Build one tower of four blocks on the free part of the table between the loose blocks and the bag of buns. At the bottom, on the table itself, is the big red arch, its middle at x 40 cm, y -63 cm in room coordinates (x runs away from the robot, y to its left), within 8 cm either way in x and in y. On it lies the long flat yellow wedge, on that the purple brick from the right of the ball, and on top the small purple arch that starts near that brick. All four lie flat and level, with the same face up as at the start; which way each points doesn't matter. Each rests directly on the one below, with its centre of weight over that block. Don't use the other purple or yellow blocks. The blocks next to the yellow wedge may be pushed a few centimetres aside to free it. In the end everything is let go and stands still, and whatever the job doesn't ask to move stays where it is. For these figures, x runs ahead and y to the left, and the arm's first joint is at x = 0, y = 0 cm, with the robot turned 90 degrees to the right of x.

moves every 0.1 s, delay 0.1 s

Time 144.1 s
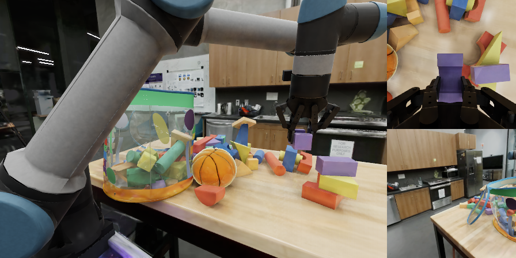C510 R567531367506598520596500473030

R503500500
R502501500
R502501500
hold
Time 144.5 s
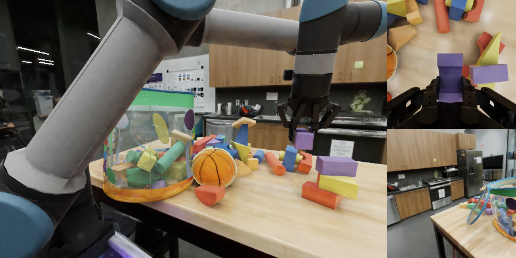C510 R568531367506598520596500473030

hold
R506501499500501500490
R522503495500505500490
R542506490500509500490
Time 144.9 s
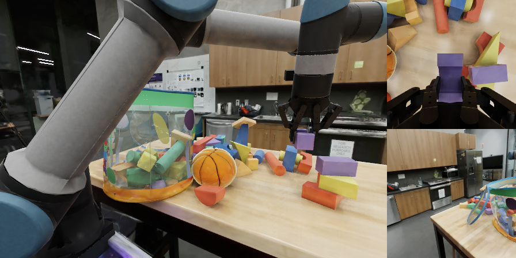C510 R569532367506598520596500473030

R557510483500514500490
R562513479500515500490
R553513480500514500490
R537510485500510500490
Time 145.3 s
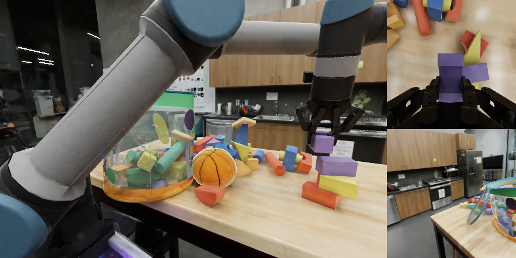C510 R581533364508598519593500464031

R522507490500506500490
R511504495500504500490
R505502497
R502501498
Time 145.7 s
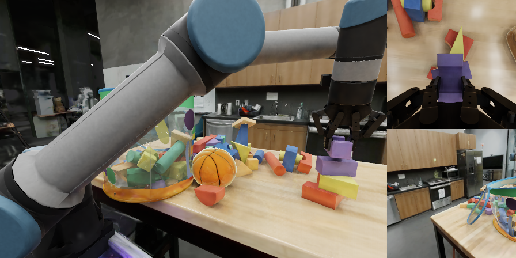C510 R588535361509598519591500458031

hold
hold
hold
hold
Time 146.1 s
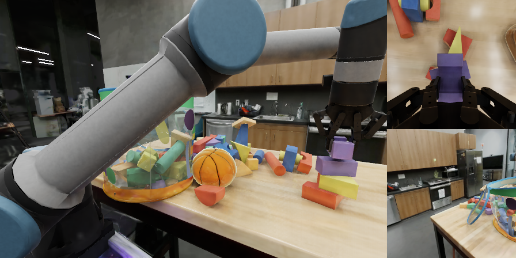C510 R588536361509598519590500457031

hold
R500503501
R500510501
R500513501
R499512501
R499509501
R499505501
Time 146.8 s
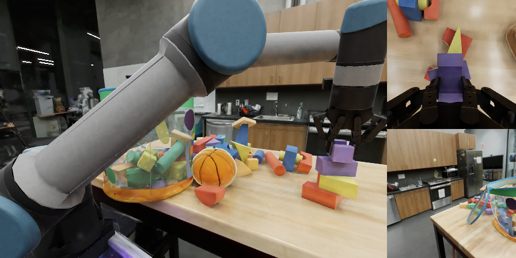C510 R588538361509598519590500457031

R499502501
hold
hold
hold
R499500501500499500532
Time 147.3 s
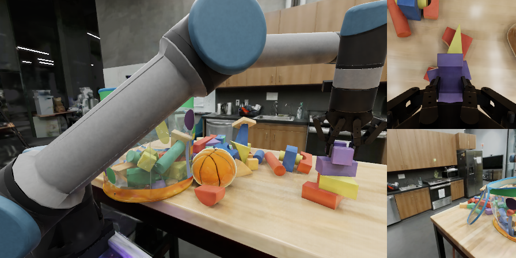C510 R588539361509598519590500457031

R499500501500499500532
R499501500500500500532
R500501500500500500532
R500490500500500500524
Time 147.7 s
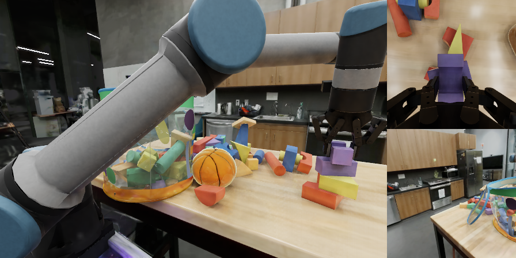C510 R588539361509598519591500458046

R500478500500500500509
R493460500500500500522
R486446499500500500522
R474439498500500500522
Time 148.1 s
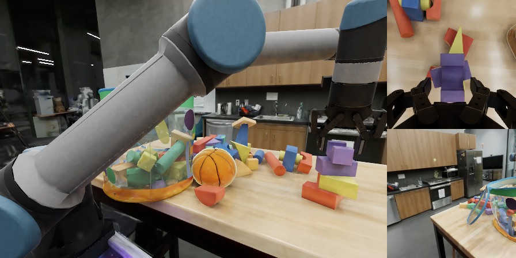C510 R587535361509598519591500458063

R465435498500500499522
R464443498500500499507
R467452498
R476468498
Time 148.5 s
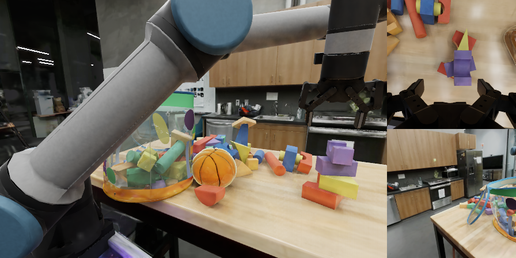C510 R580521361509598519591500458085

R485480499
R491489499
R496494499
R498497499
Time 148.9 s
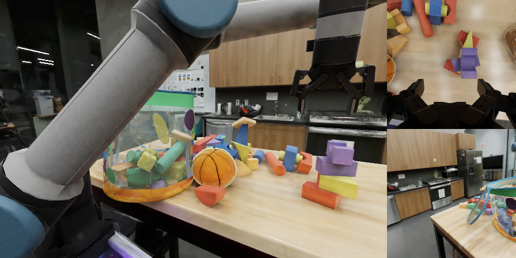C510 R576515360509598519591500458085

R499498499
hold
hold
hold
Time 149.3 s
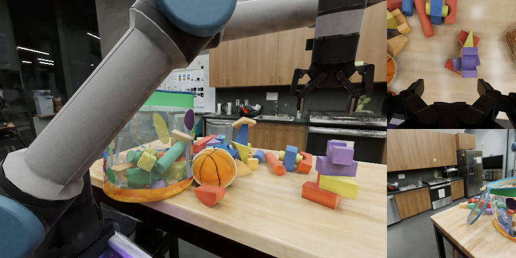C510 R575514360509598519591500458085

hold
hold
hold
hold
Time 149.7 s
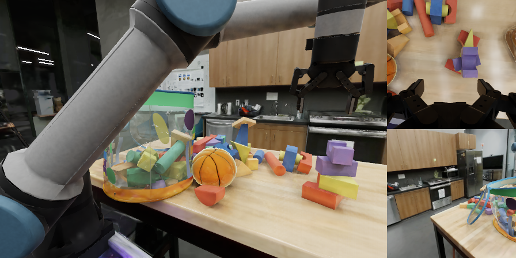C510 R575514360509598519591500458085

hold
hold
hold
hold
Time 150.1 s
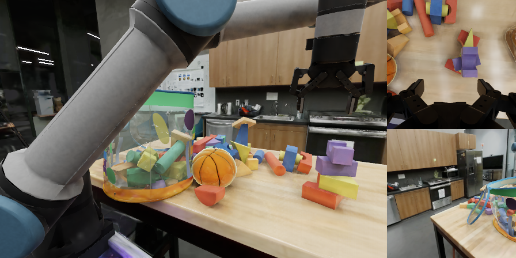C510 R575514360509598519591500458085

hold
hold
hold
hold
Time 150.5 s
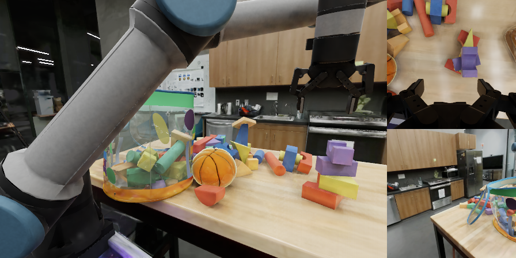C510 R575514360509598519591500458085

done
